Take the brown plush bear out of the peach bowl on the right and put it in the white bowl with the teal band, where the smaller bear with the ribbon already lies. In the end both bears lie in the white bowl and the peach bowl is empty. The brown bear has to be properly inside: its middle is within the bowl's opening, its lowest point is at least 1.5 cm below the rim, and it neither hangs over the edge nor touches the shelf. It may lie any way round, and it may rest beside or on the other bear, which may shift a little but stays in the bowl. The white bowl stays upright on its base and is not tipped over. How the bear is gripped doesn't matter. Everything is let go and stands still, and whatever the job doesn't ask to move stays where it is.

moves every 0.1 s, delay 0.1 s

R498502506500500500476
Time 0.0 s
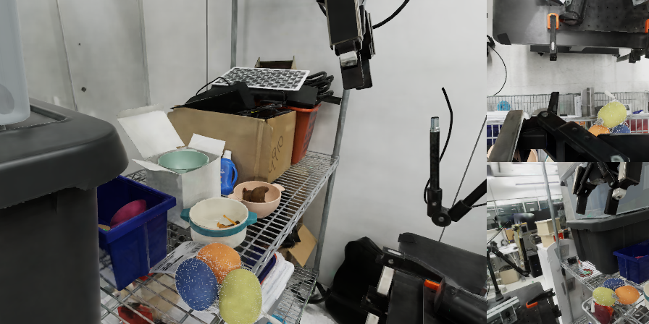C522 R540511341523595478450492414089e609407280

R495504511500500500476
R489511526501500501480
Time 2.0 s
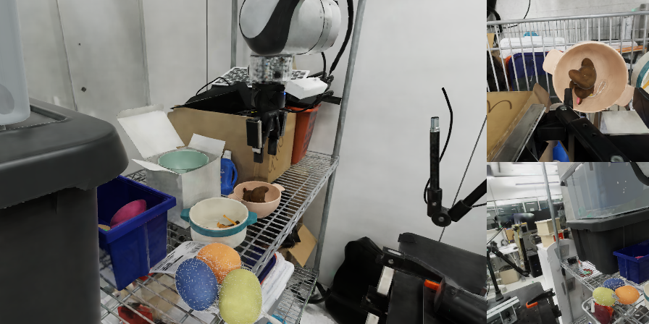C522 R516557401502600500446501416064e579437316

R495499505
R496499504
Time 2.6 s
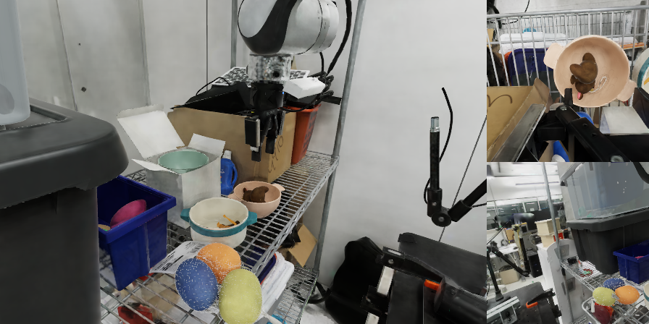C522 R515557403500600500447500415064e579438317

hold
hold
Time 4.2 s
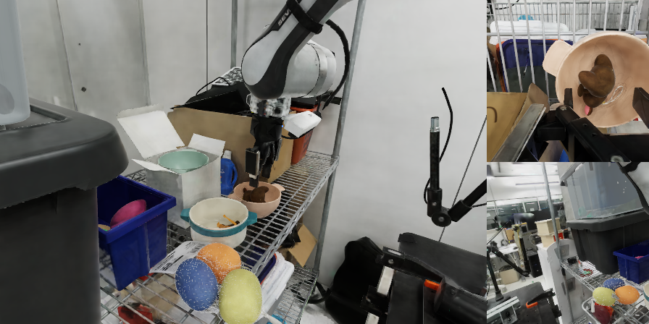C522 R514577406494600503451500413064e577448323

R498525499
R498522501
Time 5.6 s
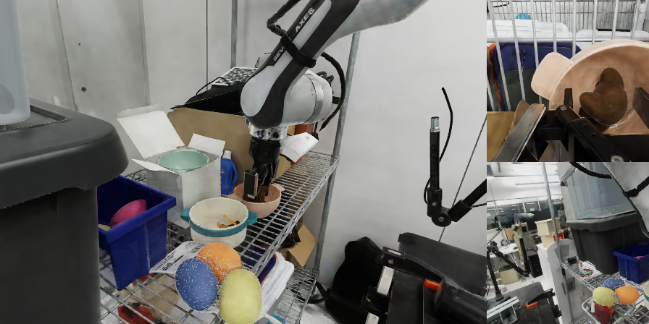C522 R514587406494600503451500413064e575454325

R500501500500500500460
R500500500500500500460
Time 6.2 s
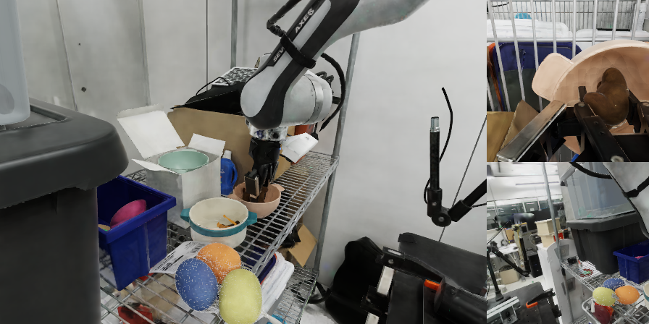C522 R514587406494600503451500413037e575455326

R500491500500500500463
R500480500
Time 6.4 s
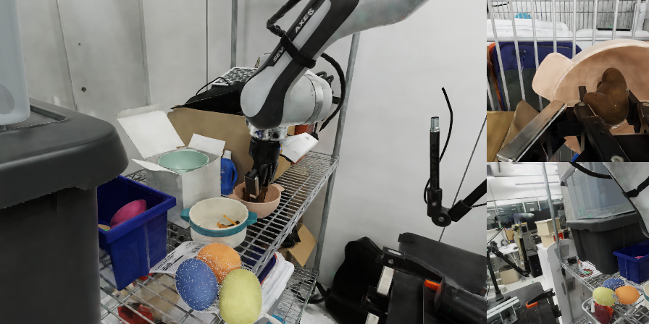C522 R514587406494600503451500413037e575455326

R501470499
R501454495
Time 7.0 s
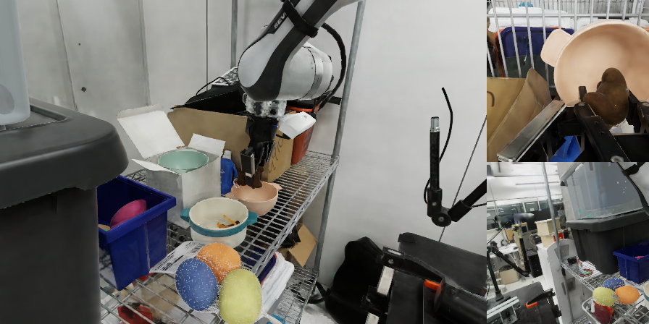C522 R508570407491599505451500413037e577446321

R475462432497522496490
R474482428498525496490
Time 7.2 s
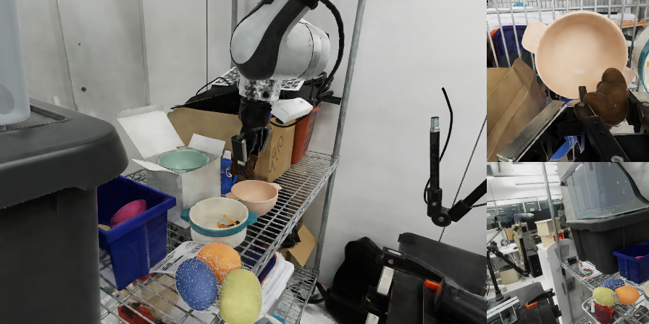C522 R500562396491599505441499419037e575440315

R475496430498526496490
R483506442498521496490
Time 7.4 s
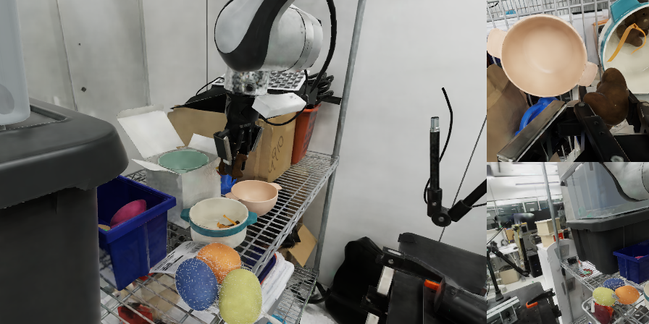C522 R495562388492600505435498424037e573439311

R489510455499516497490
R497510472500511497490
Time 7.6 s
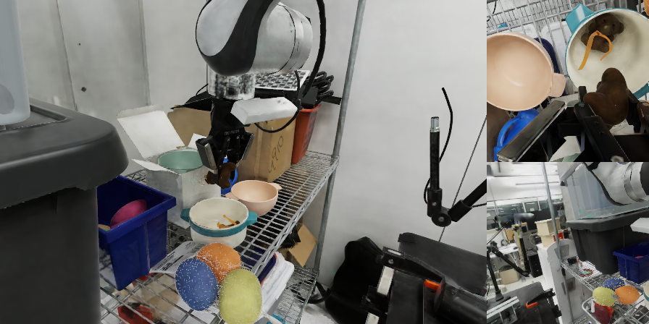C522 R491564378494600504429498430037e570438307

R502509484501508498490
R506506494501505498490
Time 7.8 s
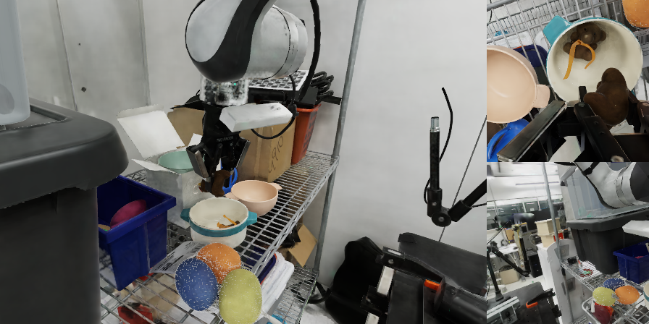C522 R490565376494600504427498431037e569438306

R507503498502504499490
R507501500502504499490
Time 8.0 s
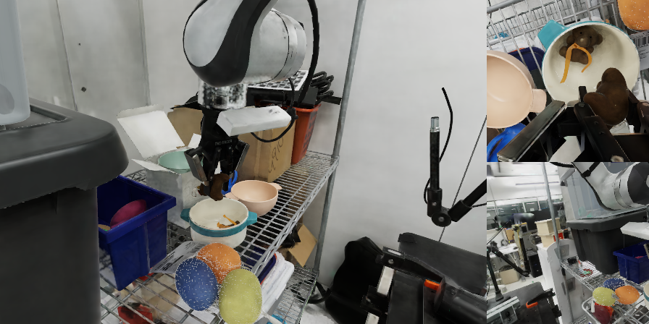C522 R490566376494600504427498432037e569439306

R507499500501504499490
R507499498501503499490
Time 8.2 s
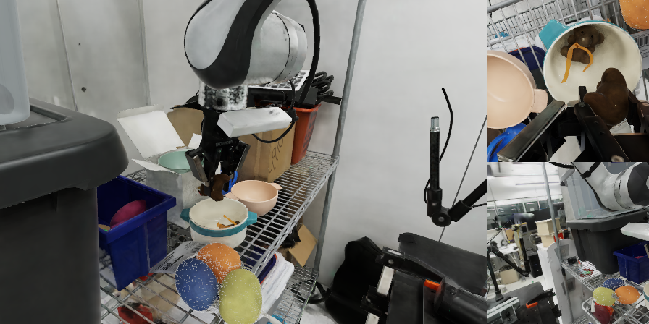C522 R490566376494600504427499432037e569439306

R506499498501503499490
R505499498501503499490
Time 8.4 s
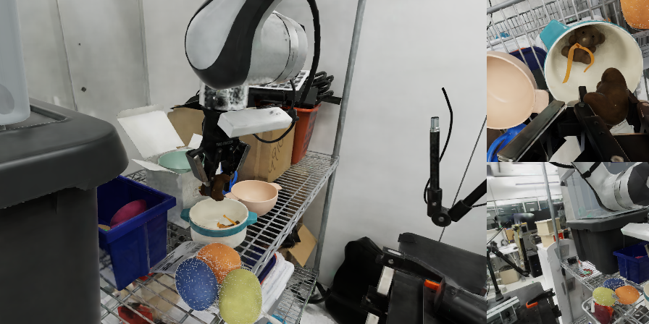C522 R491567376495600504426499433036e569439306

R504498497
R503497497
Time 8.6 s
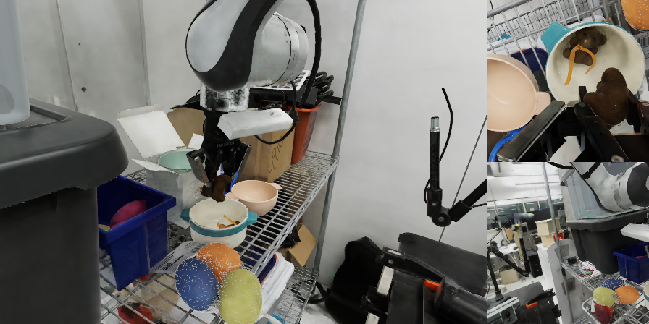C522 R491567376495600505425500434036e569439305

R502496498
R502496499
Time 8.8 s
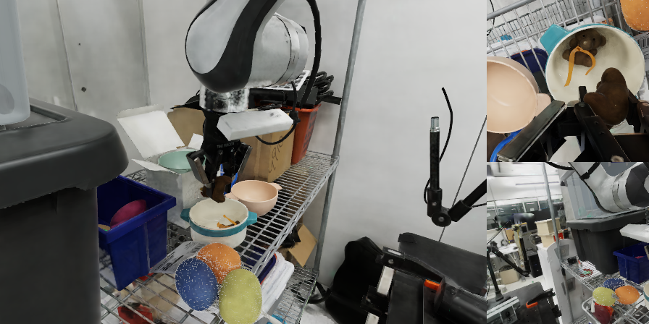C522 R491567376495600505424500435036e569438305

R502497500
R502499500
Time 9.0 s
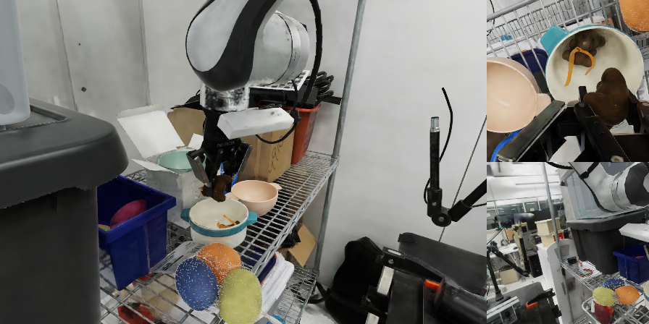C522 R491566376495600505424500435036e569438305

hold
hold
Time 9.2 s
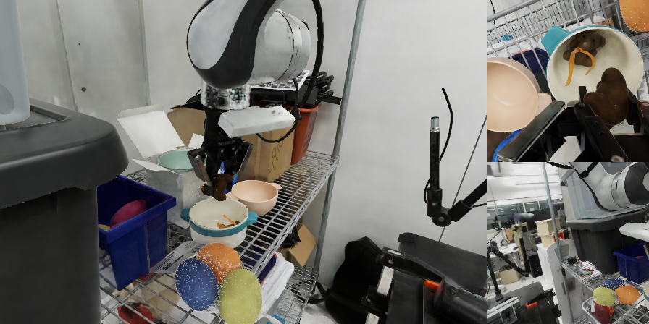C522 R492566375495600505424500435036e569437305

hold
hold
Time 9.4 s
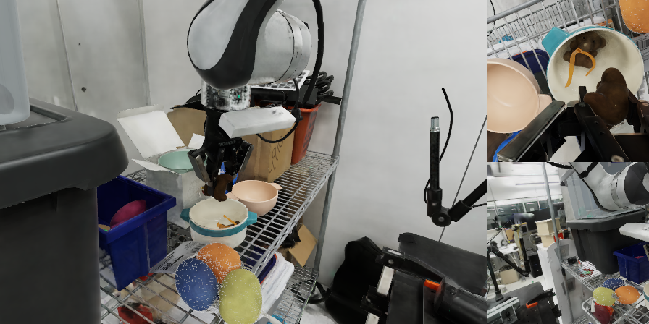C522 R492566375496600505424500435036e569437305

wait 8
R498505500
R497510500
R497520499
R496530498
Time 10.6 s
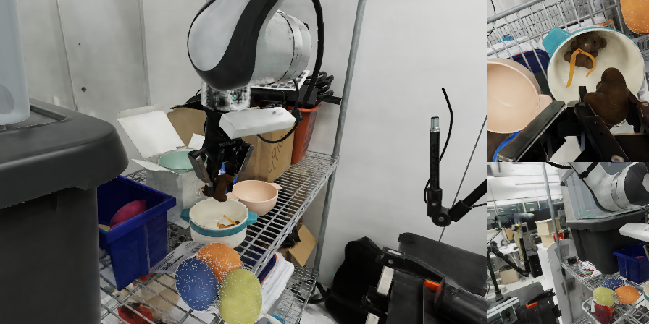C522 R492567375496600505424500434036e569438305

R496536499
R496537500
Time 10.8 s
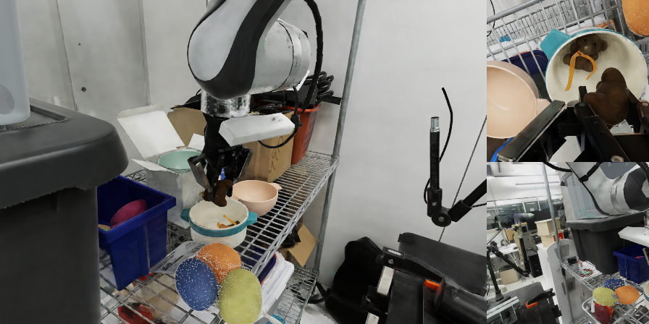C522 R492571375496600505425500434036e567440305

R496534501
R495530503
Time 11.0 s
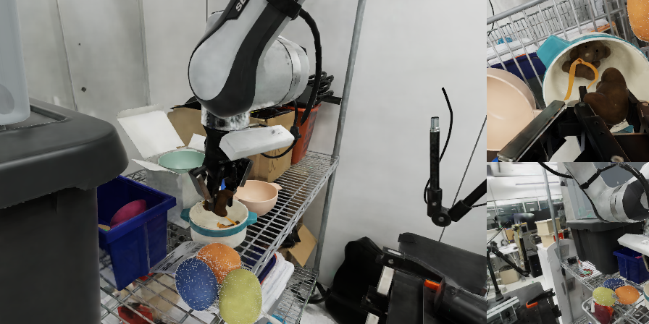C522 R493578374496600506425501434036e566443306

R494525504
R493522504
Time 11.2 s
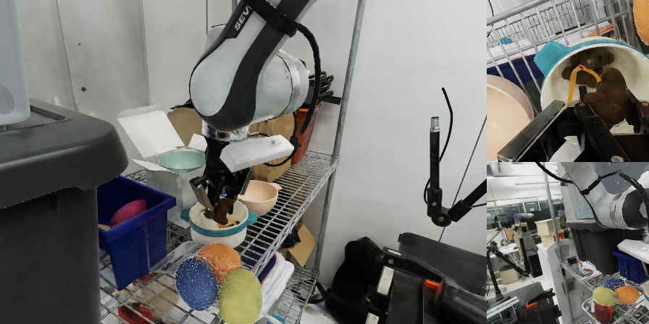C522 R493580374496600506425501434036e565445307

R493519504
R493516503
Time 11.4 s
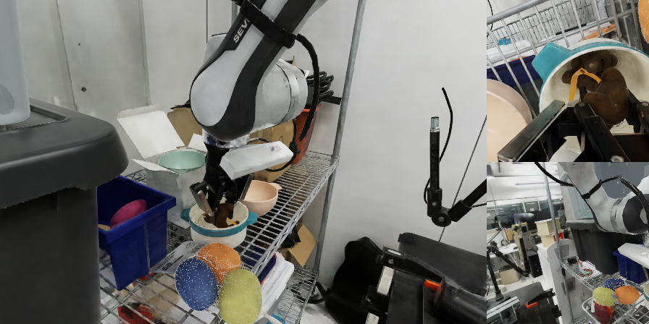C522 R493583374496600506425501434036e564446308

R493513503
R493510503
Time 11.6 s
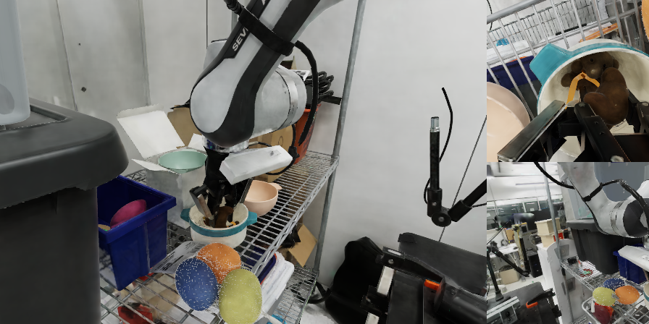C522 R493584374496600506425501434036e564447308

R494508503
R494506502
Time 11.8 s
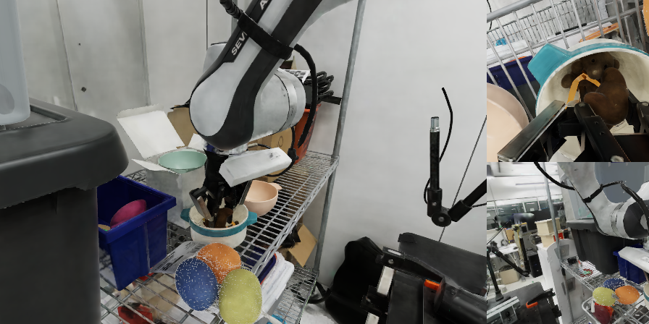C522 R492585374496600506425501434036e564448308

R495506502
R495505502
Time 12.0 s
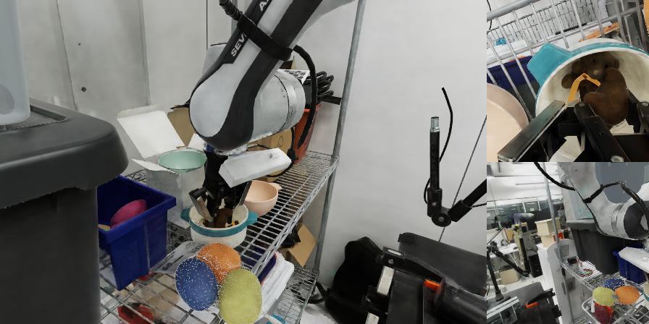C522 R492585375496600506425501434036e563448308

R495505502
R495504502
R496503501
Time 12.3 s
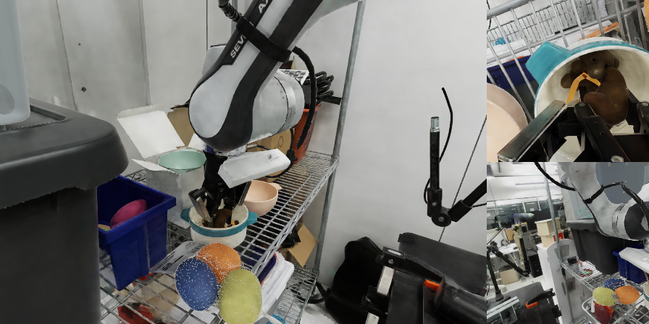C522 R491586375496600506425501434036e563449309

R498502500
hold
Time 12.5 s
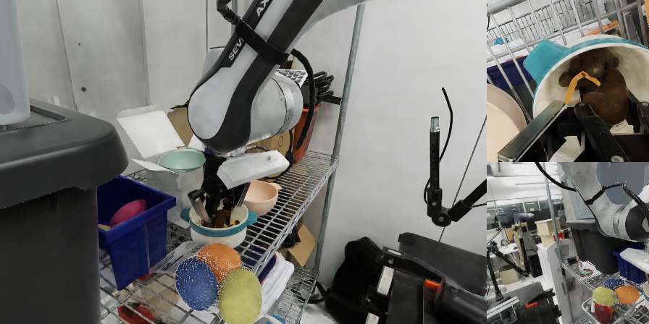C522 R491587375495600505424500435036e563450309

hold
hold
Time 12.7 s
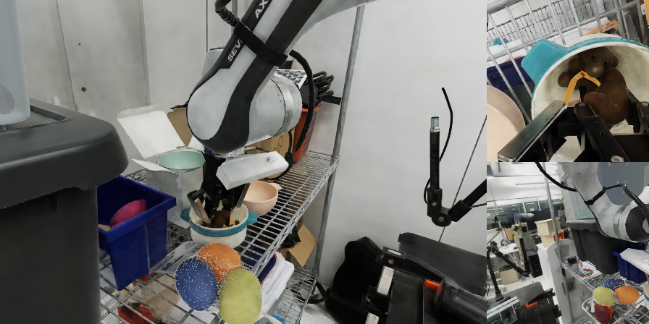C522 R491587375495600505424500435036e563450309

hold
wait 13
R501499499500500499520
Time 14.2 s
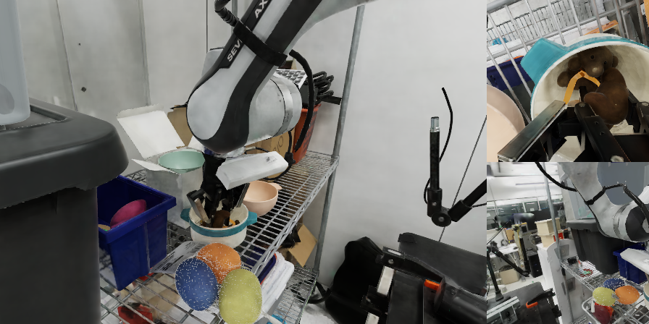C522 R491587375495600505424500434036e563450309

R501498499500500499520
R501498499500500499520
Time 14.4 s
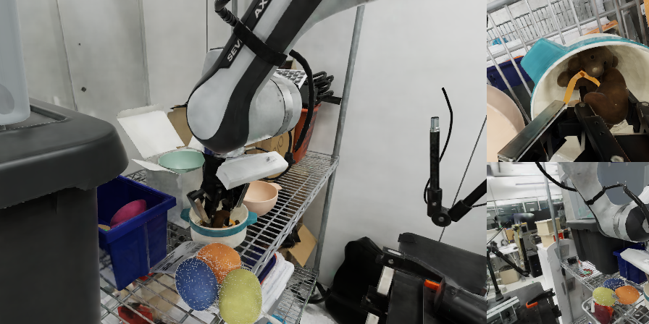C522 R491587375495600505424500434044e563450309

R501498499500500499512
R501496499
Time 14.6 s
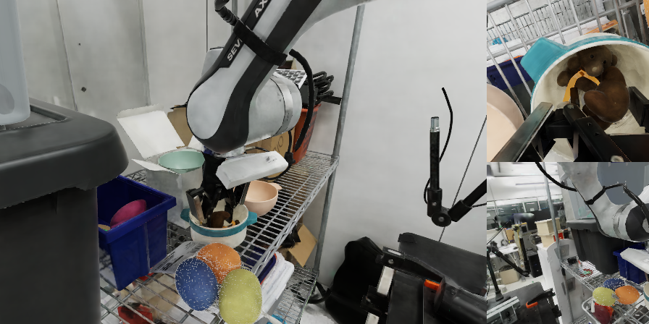C522 R491586375495600505424500434056e563450309

R502494499
R502486499
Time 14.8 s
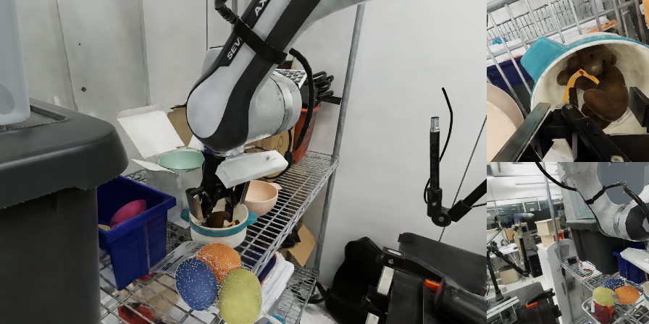C522 R490586375495600505424500434056e563449309

R502479499
R503468499
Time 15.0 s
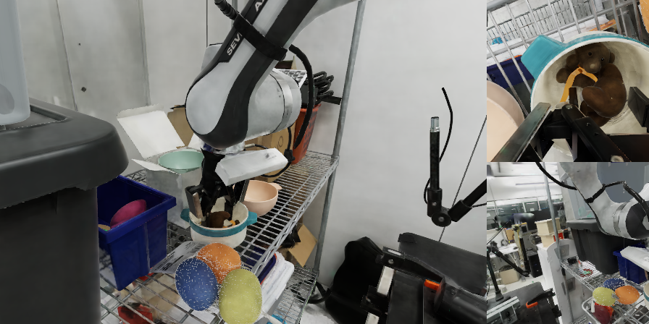C522 R490584375495600505424499434056e564448309

R504459499
R505450499
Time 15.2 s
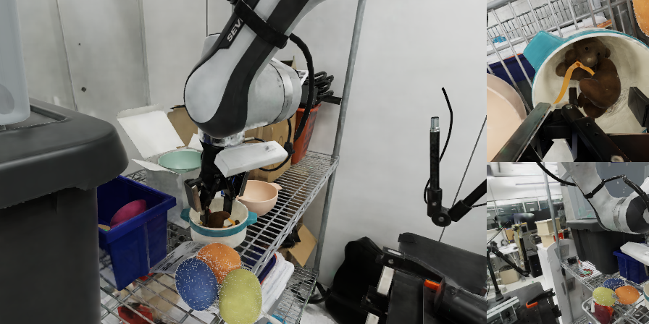C522 R490579375495600505424499434056e565445308

R505443499
R506446499
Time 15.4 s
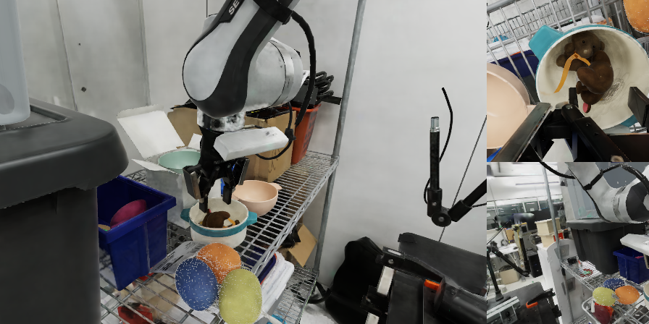C522 R489571375494600505424499435056e567441306

R507451499
R508465499
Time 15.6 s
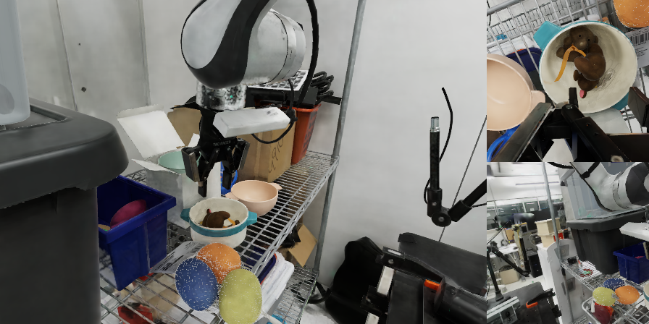C522 R489562375494600504424498435056e569437304

R508477500
R507489500
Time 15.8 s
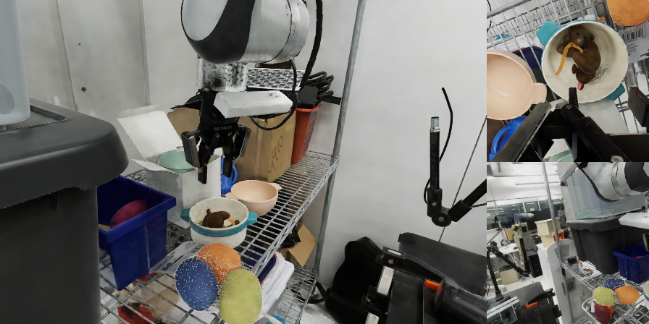C522 R489556375494600504424498435056e571434303

R506497501
R505501502
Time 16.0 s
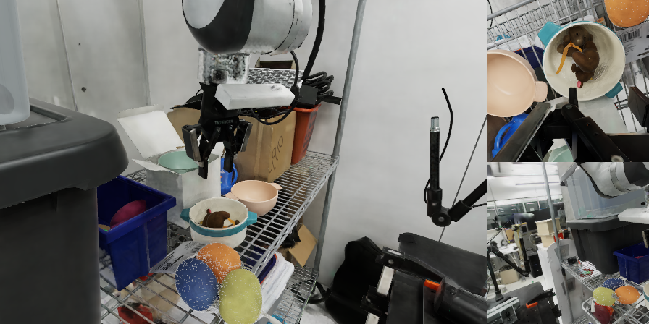C522 R490556374494600504424498435056e572433303

R505502503
R504502504
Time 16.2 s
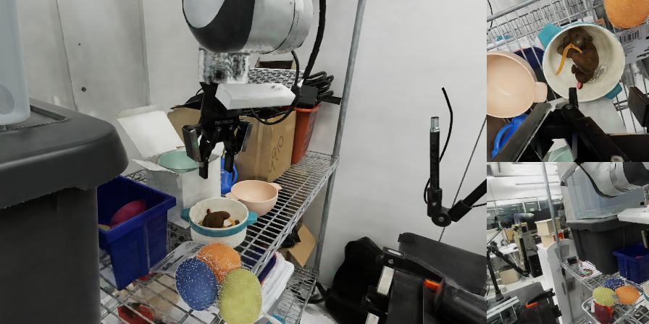C522 R490556374494600504425498434056e572433302

R503501503
R501501502
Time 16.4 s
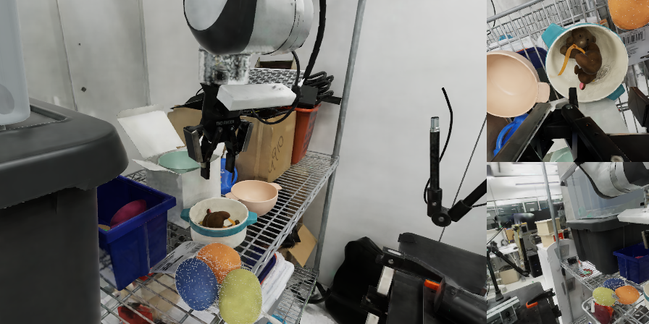C522 R491556375495600505425500434056e572433302

hold
hold
